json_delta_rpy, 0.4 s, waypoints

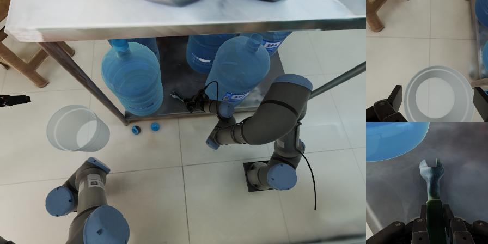R 488 -108 131, 49 59 -65, 77 -64 0, 23. L 373 546 521, 48 -1 -88, 1 -100 1, 87. Camera 77 4 1089, 28 -7 -96, -10 -99 5

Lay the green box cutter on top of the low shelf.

{"right": {"position": {"x": 2.3, "y": -0.2, "z": -10.9}, "rotation": {"roll": 0.2, "pitch": 0.0, "yaw": 0.0}, "grip": 0.52}}
